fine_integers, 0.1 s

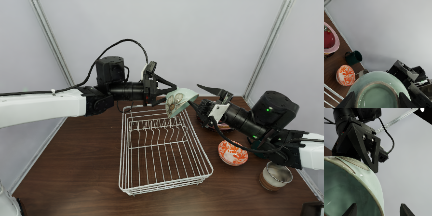R 278 -99 332, 61 77 16, 30 -42 86, 51. L 313 -24 323, 12 -99 -8, -49 -13 86, 53. Camera -87 5 582, 77 0 -63, 0 -100 0
27768,-9855,33181,10956,16256,23019,5089,31268,-2368,32258,16432,-3391,4977,5331

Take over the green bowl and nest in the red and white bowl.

27871,-9722,33996,10585,15957,23095,5230,31266,-2368,32261,16433,-3373,4960,1244
